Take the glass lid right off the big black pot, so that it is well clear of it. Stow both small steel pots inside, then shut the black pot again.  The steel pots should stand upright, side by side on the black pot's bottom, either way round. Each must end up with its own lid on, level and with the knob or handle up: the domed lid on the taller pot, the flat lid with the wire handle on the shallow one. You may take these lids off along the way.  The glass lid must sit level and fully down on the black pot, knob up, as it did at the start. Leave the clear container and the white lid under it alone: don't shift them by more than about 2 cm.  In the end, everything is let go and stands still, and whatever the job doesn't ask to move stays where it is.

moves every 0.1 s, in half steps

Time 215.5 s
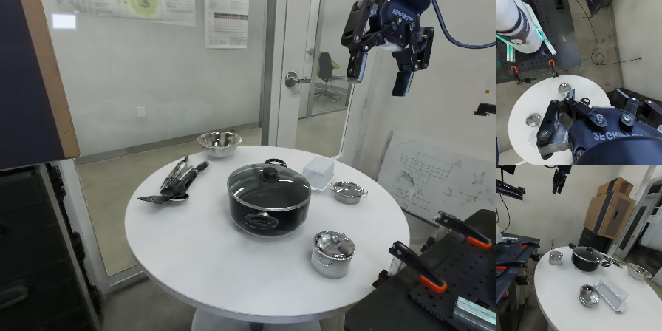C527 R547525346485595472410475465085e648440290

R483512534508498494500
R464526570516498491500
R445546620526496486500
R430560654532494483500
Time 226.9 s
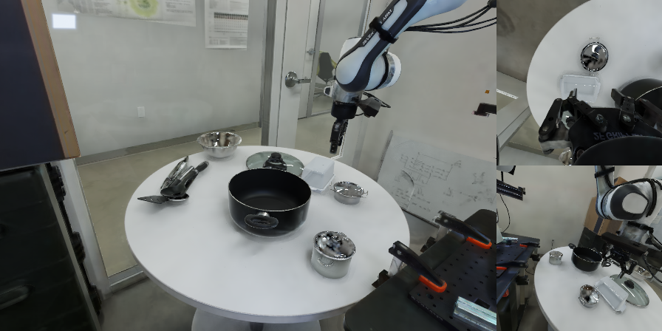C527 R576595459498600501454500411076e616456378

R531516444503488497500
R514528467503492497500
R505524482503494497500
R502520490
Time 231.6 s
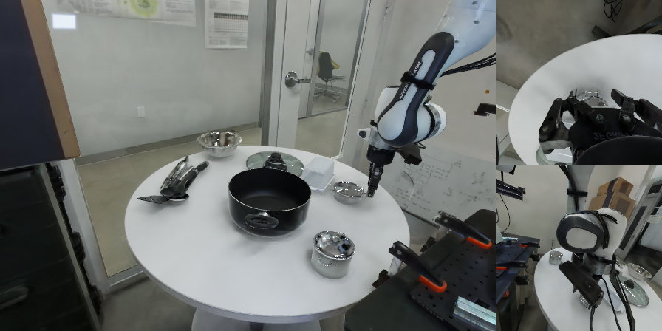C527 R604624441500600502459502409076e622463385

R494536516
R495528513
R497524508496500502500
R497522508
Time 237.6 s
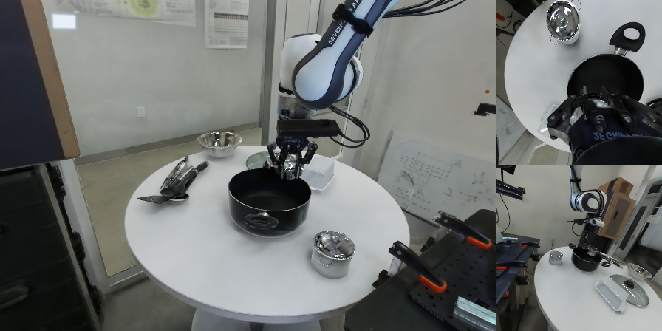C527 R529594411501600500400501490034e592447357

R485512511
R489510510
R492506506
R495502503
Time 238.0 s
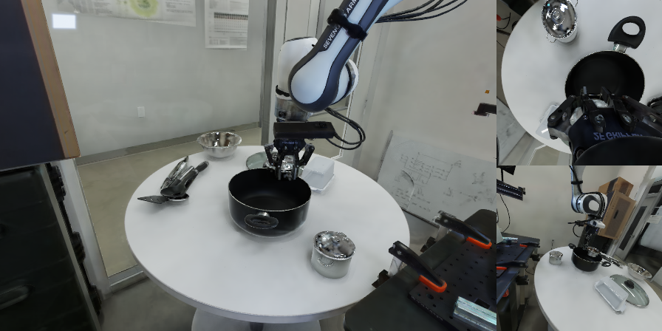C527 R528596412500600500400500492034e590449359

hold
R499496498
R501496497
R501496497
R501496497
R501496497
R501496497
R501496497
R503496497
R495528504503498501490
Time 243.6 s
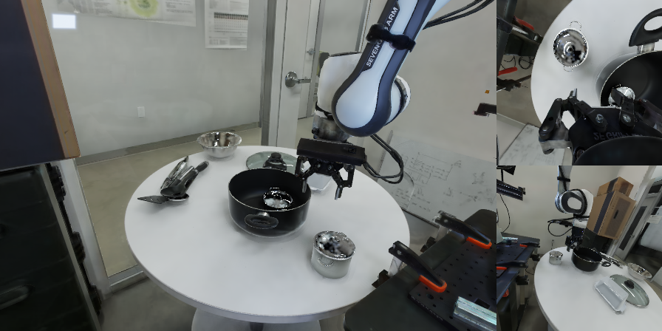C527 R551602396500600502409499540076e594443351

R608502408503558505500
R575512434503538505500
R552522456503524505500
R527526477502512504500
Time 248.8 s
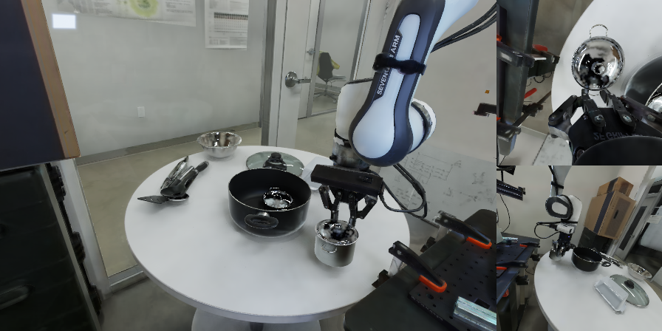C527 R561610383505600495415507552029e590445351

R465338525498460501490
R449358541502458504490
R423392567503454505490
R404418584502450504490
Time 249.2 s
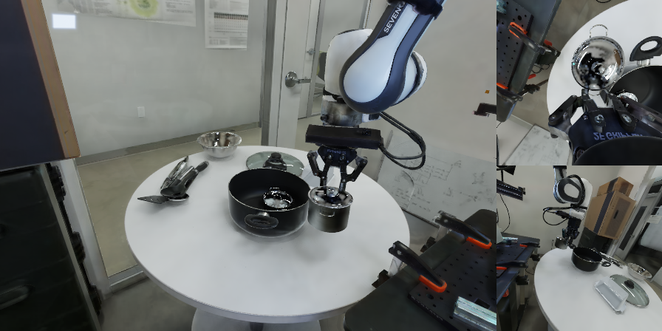C527 R551590389504600495406505534029e601436341

R384450598503446503490
R371472608503442501490
R366494610502442499490
R366508615499444498490
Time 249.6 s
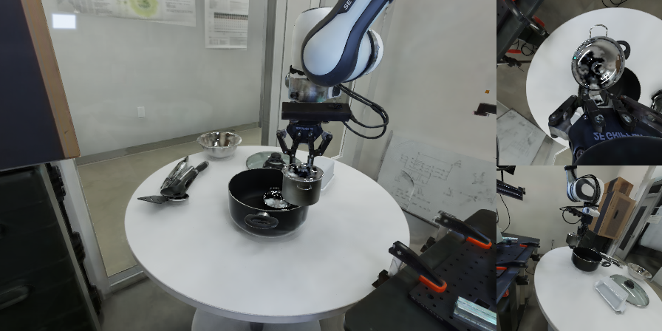C527 R532582402502600497400502507029e596440345

R370516615499450498490
R373518616499454498490
R390520606502464499490
R406522596502472499490
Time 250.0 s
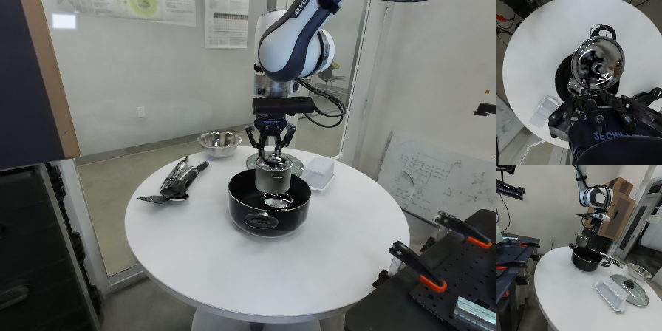C527 R515583414502600497401502487029e586448353

R430524578503480501490
R451526565503486501490
R468524554505490502490
R477520546509494505490
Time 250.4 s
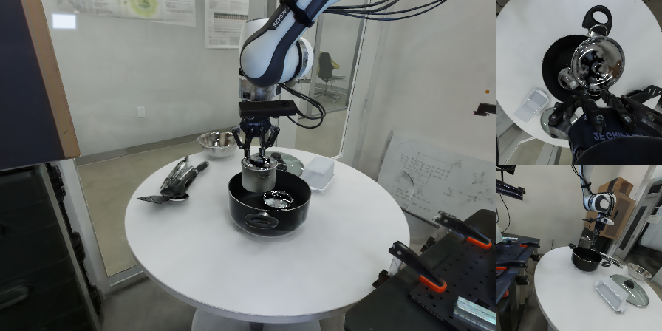C527 R505588421501600498402501480029e579456359

R488514536507496506490
R496510528506498504490
R503506521
R508504516503498501490
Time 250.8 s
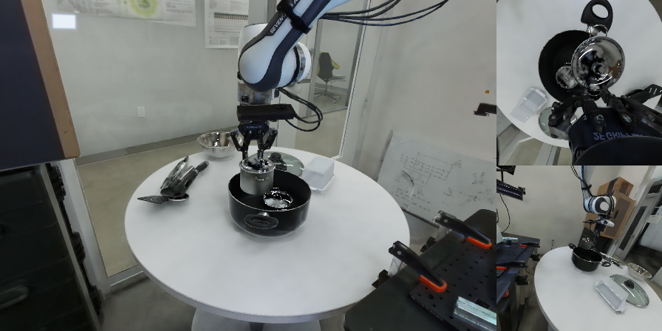C527 R504589422501600499402500480029e578457360

R506502517
R507500519
R507498519
R507498519
R506498517
R504498518
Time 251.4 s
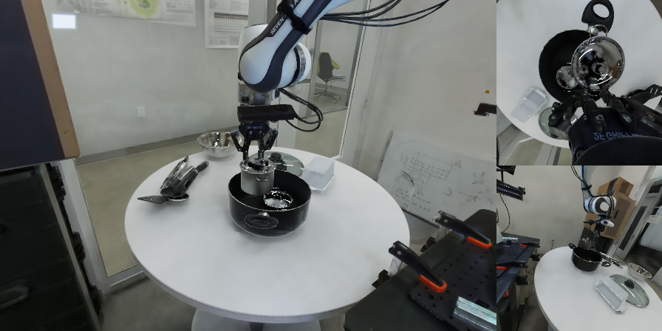C527 R505590423501600499402500480029e579457360

R503498516
R501498513
R499498507
hold
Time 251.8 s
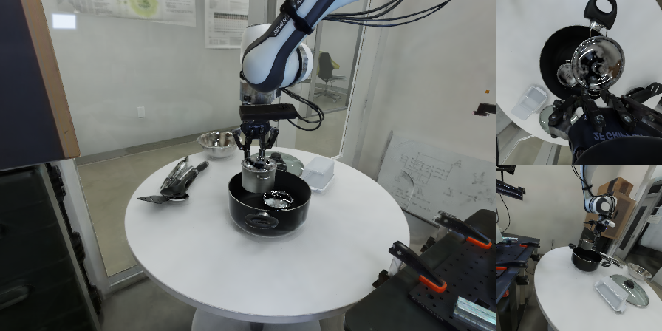C527 R506589425500600500402500479029e579457361

hold
hold
hold
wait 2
R494532501503496501490
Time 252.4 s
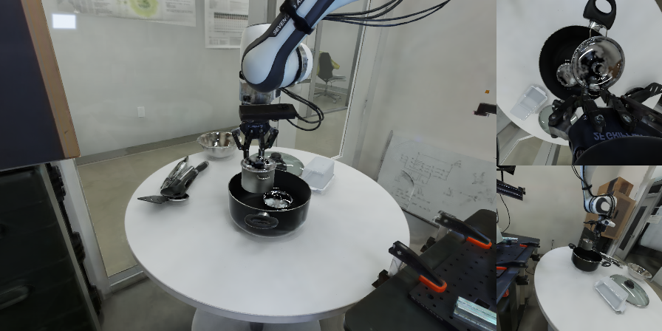C527 R505590425500600500402500479029e579458362

R486562502504494505490
R487586501503494503490
R493598499
R496596500
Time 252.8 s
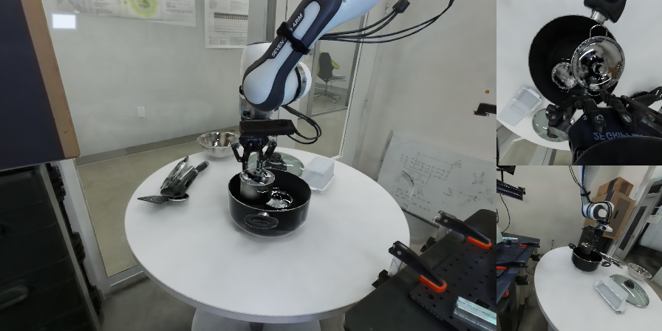C527 R504601425498600501403498476029e576463364

R495588503
R494582505
R494578507
R500568509
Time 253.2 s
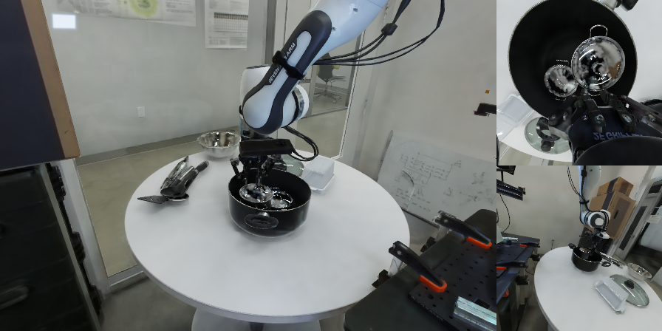C527 R504613424498600501403498476029e573470368

R505556511
R507540510
R507526510501500497490
R506516508
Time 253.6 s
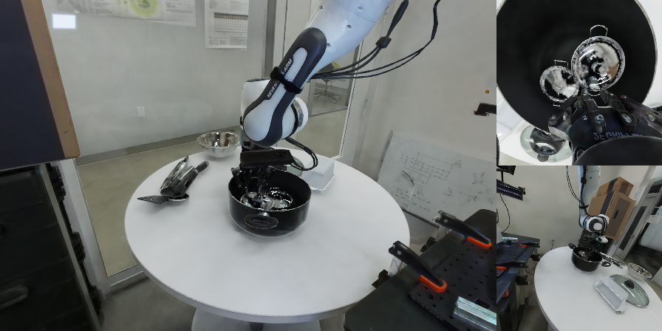C527 R505620425498600500403498476029e571475370

R503510507
R508508503500500496490
R511508499
R511506499
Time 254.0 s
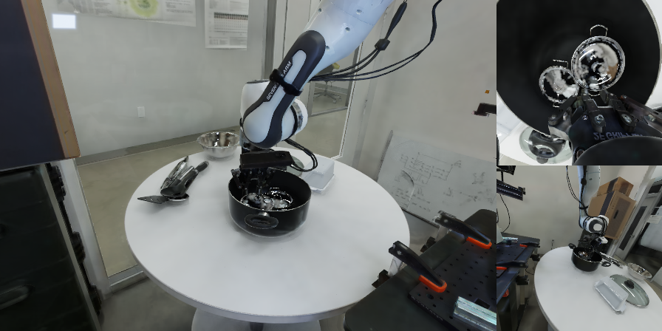C527 R505621425498600500403498476029e571476370

R510504502
R509502500
R509502500
R507502501
R506500499
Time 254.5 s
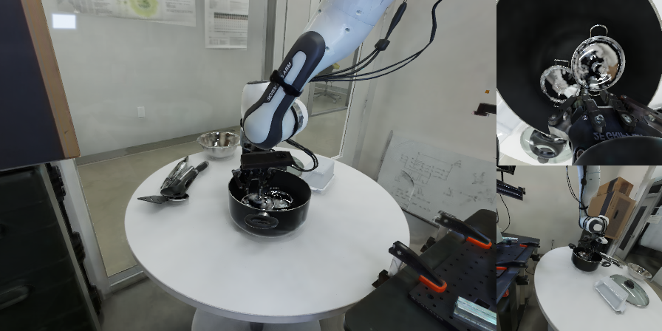C527 R506621425499600501403499476029e570476370

R504500498
R504500498
hold
hold
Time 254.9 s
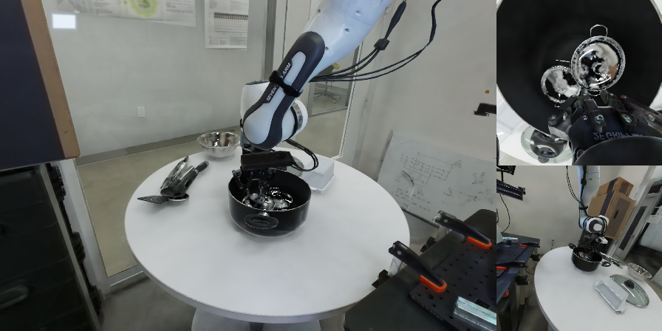C527 R506621425500600501403500476029e570476369

hold
hold
hold
R499498498498502501514
R499498498498502501513
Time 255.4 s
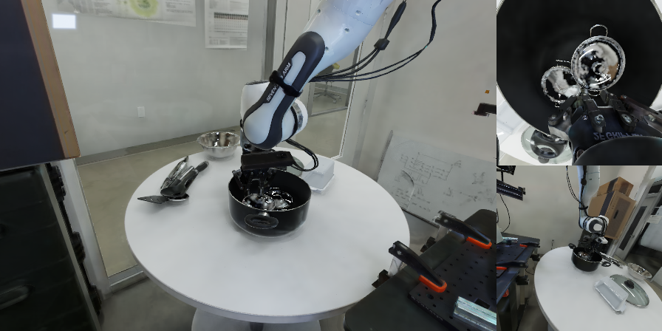C527 R506621425500600500403500476032e570476369

R497498499498502501513
R497498499498502501507
R504464494497502499500
R508430490496502495500
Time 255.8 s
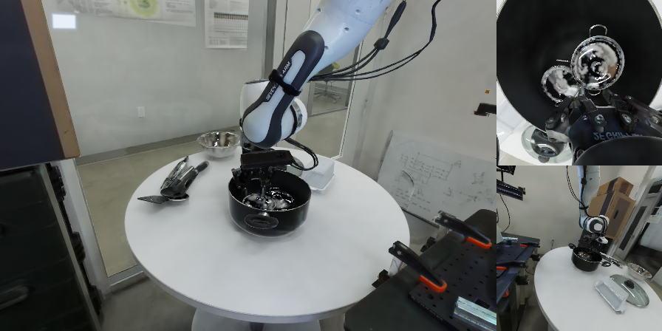C527 R506620425501600500403501476042e570475369

R510398489496502495500
R509374487
R516392506498500501540
R526420523499498503540
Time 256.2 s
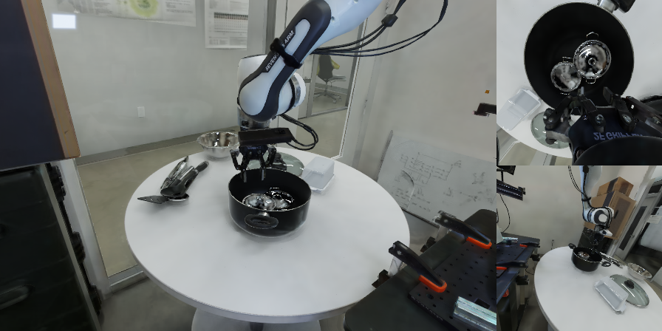C527 R505604427502600500403502476049e574468367

R545456578503492503540
R561480628509486505531
R564494671515478509522
R554500698521474512513
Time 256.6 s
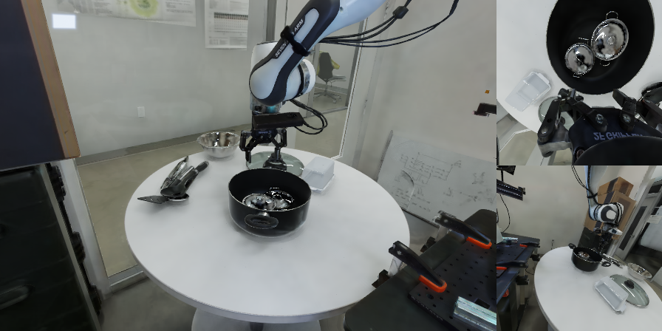C527 R514598445500600504404501470084e579467370

R544510700524470513500
R538520692526468512500
R534526683523468511500
R532526679522468510500
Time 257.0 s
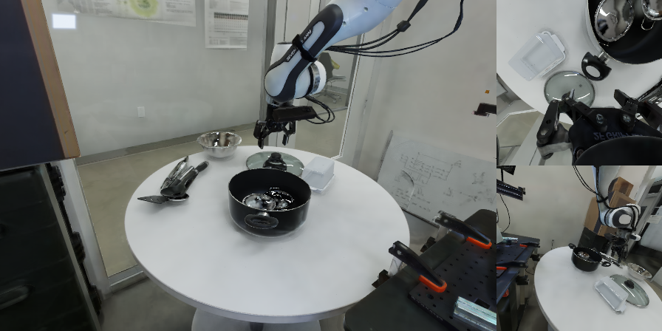C527 R524599472494599514409500458085e584474380

R536530668518470509500
R540534662513472509500
R534540641508476507500
R527544624505482506500
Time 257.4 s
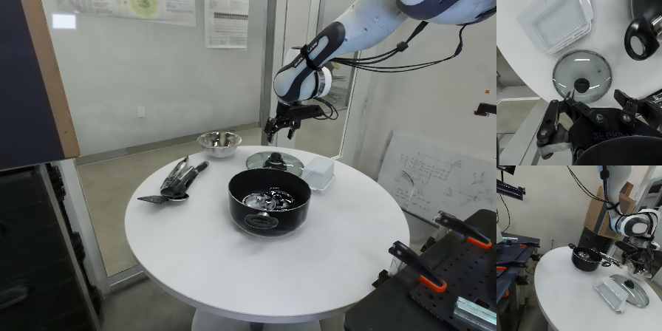C527 R532602494489598518415500447085e589487389

R510548594505488506500
R497550574505490506500
R483546550508494507500
R474542534510496508500
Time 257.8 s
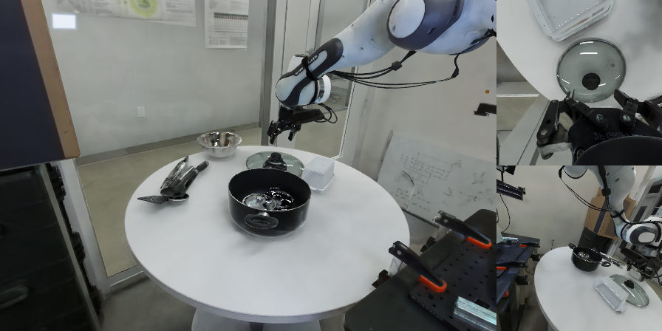C527 R533608503487597519417500444085e591499393

R477530522509498505500
R484520514506498504500
R490512511505498502500
R493506510
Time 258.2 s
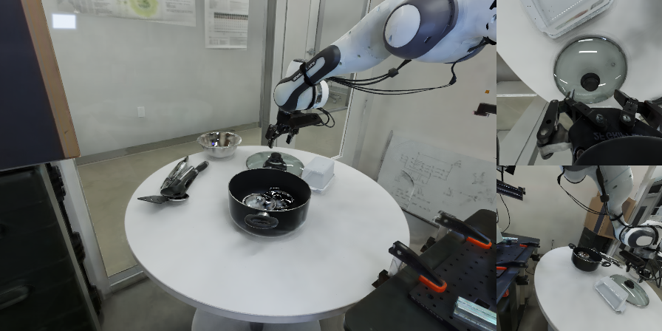C527 R532611503486597519417500444085e591502393

R493506510
R495506509
R495506509
R495506509
R495506509
R495506509
R497504508
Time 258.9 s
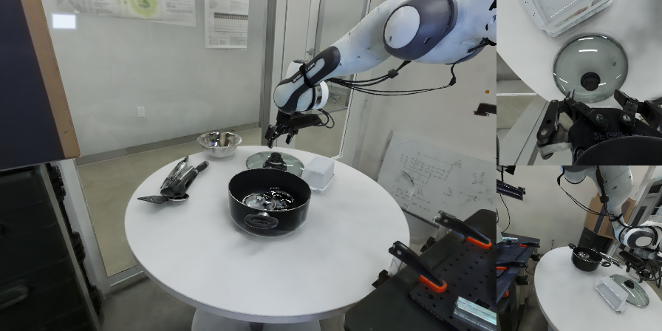C527 R531611503486597521418500443085e591503393

R498502505
R500500504
hold
hold
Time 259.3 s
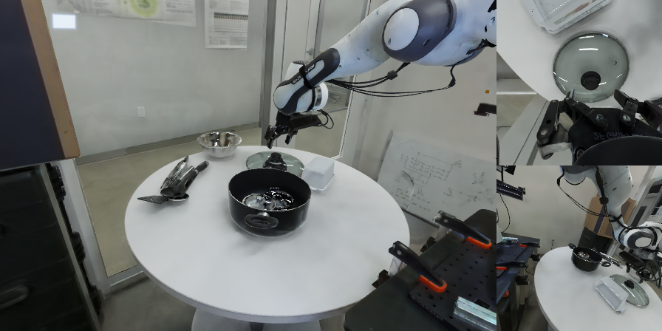C527 R531611504486597522418501443085e591503393

hold
hold
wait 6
R498522501497500499500
R496544502495500498500
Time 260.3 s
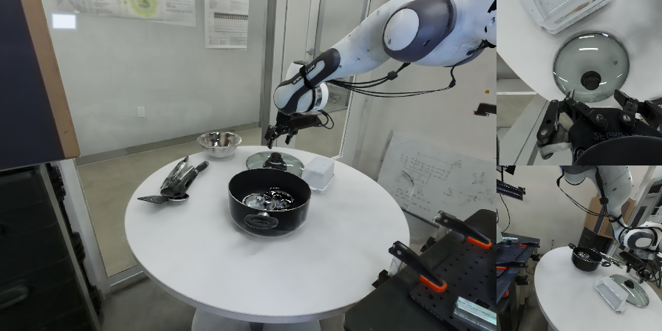C527 R531612504485597521418500443085e591505394

R495554504
R493554510
R490540516503500501500
R487524519505500502500
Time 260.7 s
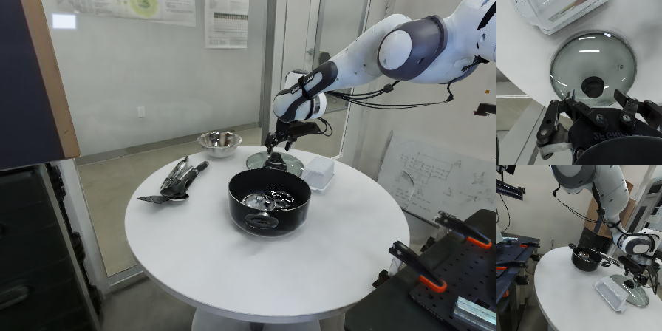C527 R532620505486597520417499444085e590513394

R488514512
R490508502502498499500
R489502501
R489500501
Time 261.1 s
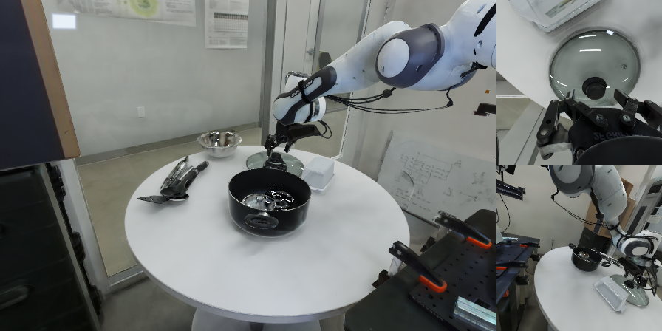C527 R531621506485597521417500444085e590516394

R490498502
R491498500
R493500499500498500460
R494500496499498498460
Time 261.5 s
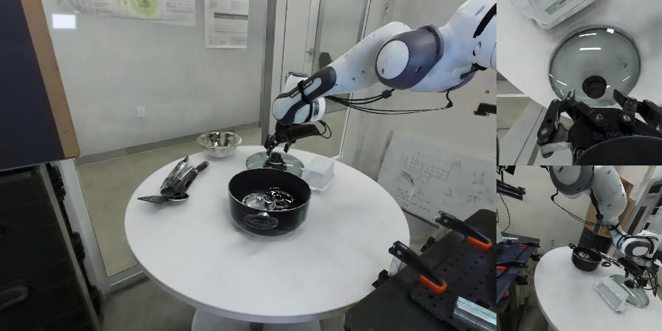C527 R531621506485597521418500443078e590517394

R494500496499500498460
R494500496499500498460
R497500497499500498460
R500500500500500500460
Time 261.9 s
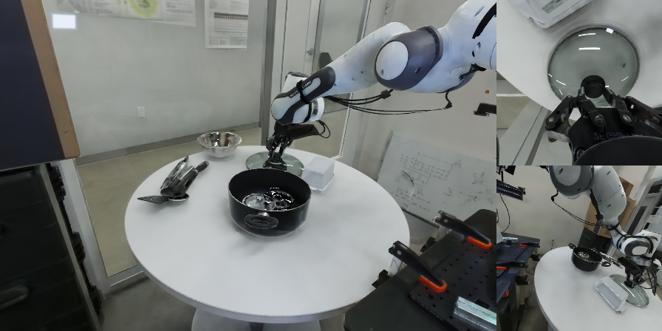C527 R530621506485597521418500443044e590517393

R502474504502502499460
R501448506503502501460
R504404498500502500460
R507360492497502497490
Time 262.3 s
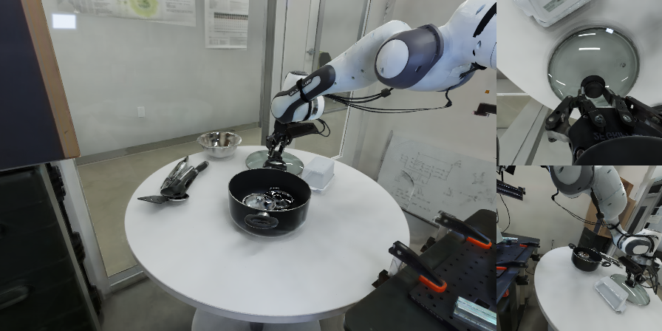C527 R529618507485596522418500443044e590514393

R510316484494502496490
R514288478492502497490
R511292466497502499490
R506308455501504502490
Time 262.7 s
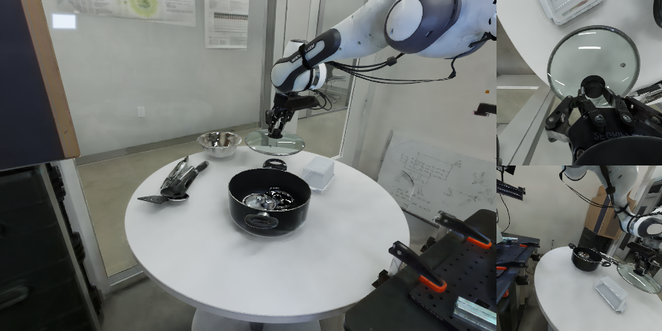C527 R528592508485596522419501442044e590497392

R500366414503504503490
R492418378504504505490
R485464333504506505490
R483488301503506505490
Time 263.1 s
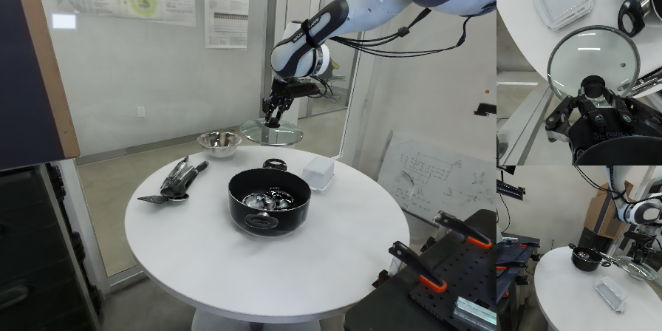C527 R522582496483596524419501441044e590479386

R494488287502506504490
R506476284501506502490
R515464290500508500490
R520456295502508499490
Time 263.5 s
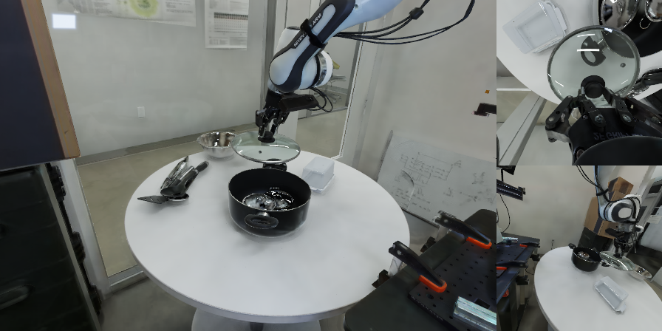C527 R517586472482596523419499441044e588466377

R518454300502506499490
R517454303503506501490
R514458306503506501490
R514458311503506503490
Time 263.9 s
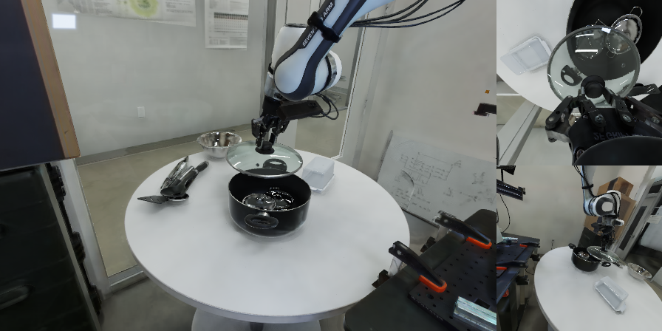C527 R514585446484596521419500441044e586455364

R516466334503506503490
R518472357503504503490
R523488401504504505490
R523504436503504507490
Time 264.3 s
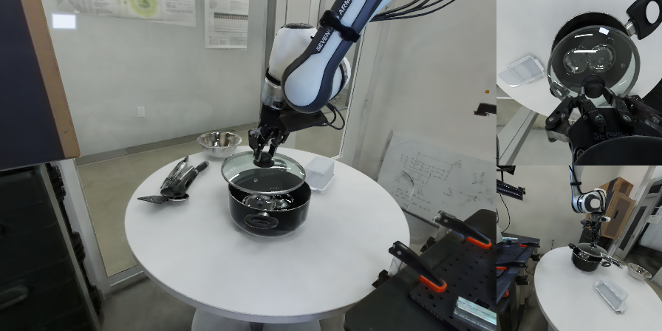C527 R513587423486597521419501441044e585449354

R526508470503506505490
R527508492503506505490
R520500500504504505490
R514496498503504505490
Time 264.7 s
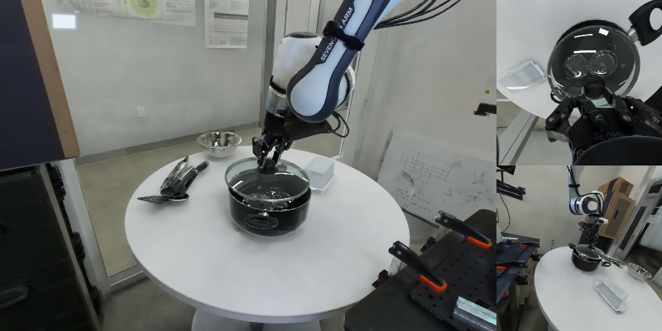C527 R516591422486597521418501442044e584450354

R511490490502502504490
R511486486
R509482487
R509480487
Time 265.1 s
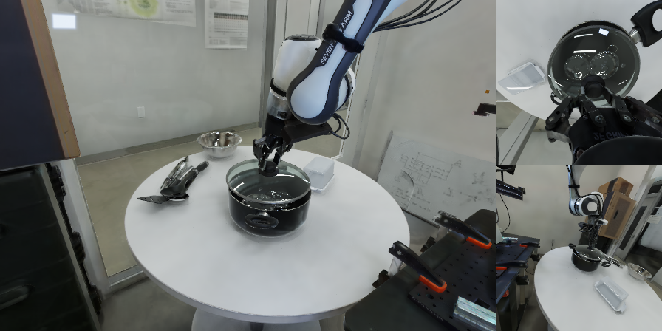C527 R516592422487597521418501442044e584450355

R508480490
R508480490
R508480488
R508480488
R510480489
R510480489
R510482493
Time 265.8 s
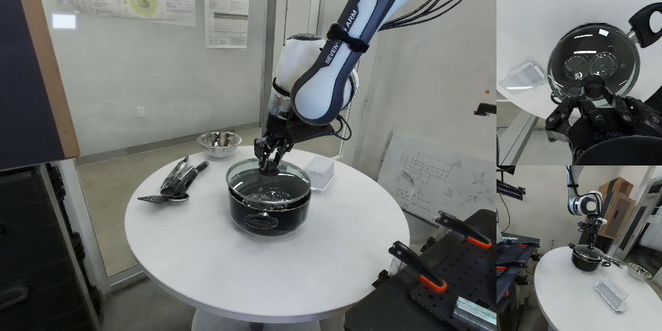C527 R517590421485597521418500443044e585449354

R507486497
R504492500
hold
R499504503
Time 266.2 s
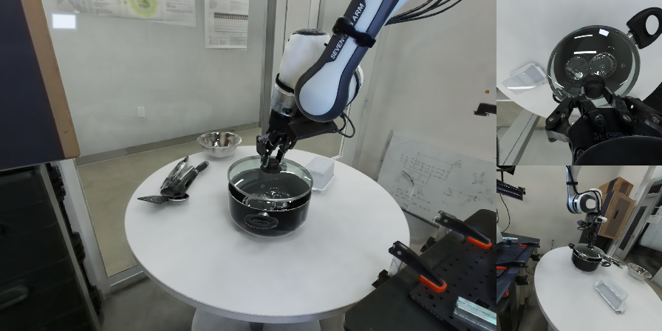C527 R518588420485596522418500443044e586447353

R496506502
R496506502
R496506502
R496506502
R496506502
R496504502
R495504503
R495504503
R495502503
R495502503
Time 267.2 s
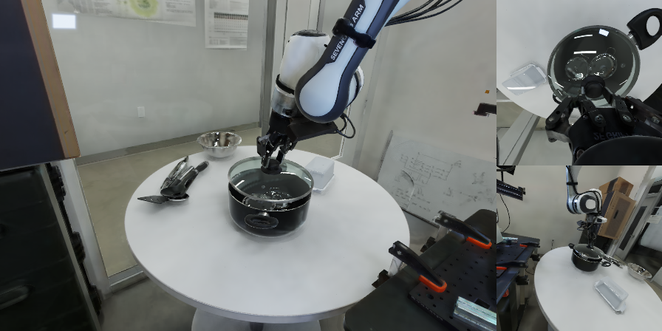C527 R518589420485596522418500443044e586448353

R493500503
R495500503
R495500503
hold
hold
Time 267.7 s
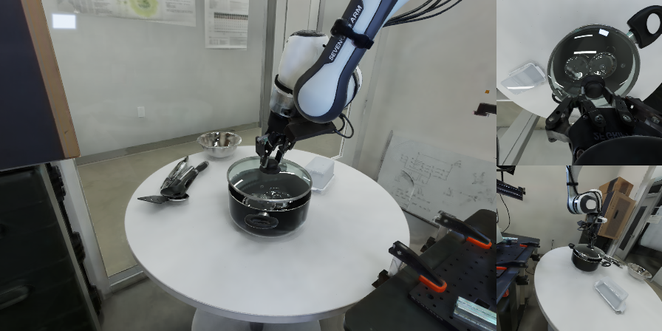C527 R517589421485596522418500443044e586448353

hold
R497516503
R493530510501500502490
R494534507
R496534506
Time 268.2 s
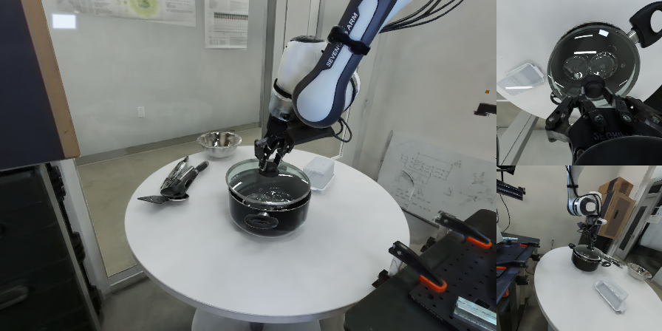C527 R516592421484596522418500443044e584450355

R500526504
R503520505
R503512505
R503510505
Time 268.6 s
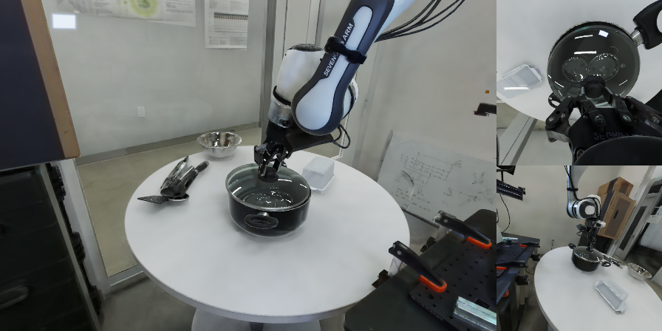C527 R516596421484596521418499442044e582452356

R506508504501502497490
R509506500
R509506500
R509506500
R509506500
R508506498
R506506499
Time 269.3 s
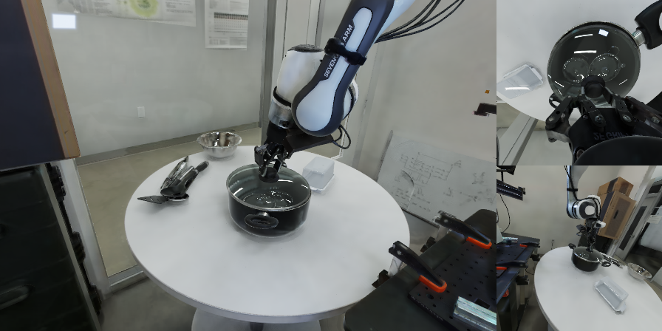C527 R517596421485596522418500443044e582452356

R505504497
R505504497
R505506497
R505506497
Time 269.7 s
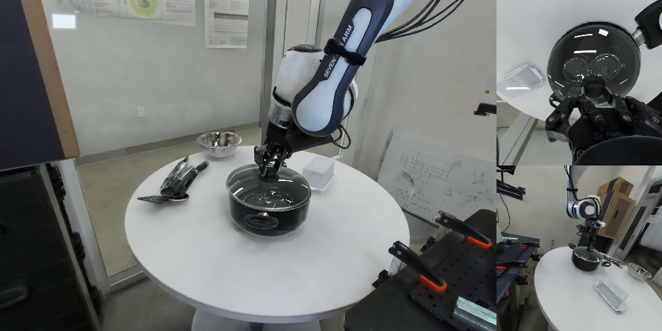C527 R517596421485596522418500443044e581452356

R505506497
R505506497
R505506497
R505506497
R505506497
R505504497497500499540
R505504497497500499540
R505504497497500499540
